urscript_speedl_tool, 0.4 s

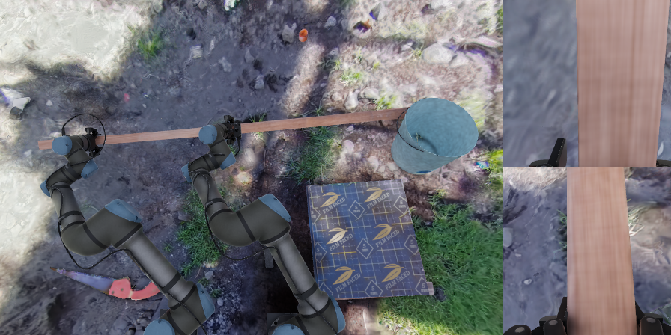R -205 1410 766, 27 82 50, 5 51 -86, 48. L -879 1378 712, -6 86 50, -4 -50 86, 59. Camera 1563, -8 93 37, 100 9 0

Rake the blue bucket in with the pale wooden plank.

speedl(in_tool([0.000, 0.000, 0.000, -0.01, 0.00, -0.01]), a=5) # right
rq_move(234) # right
speedl(in_tool([-0.004, -0.002, 0.003, 0.01, 0.00, 0.00]), a=5) # left
rq_move(83) # left
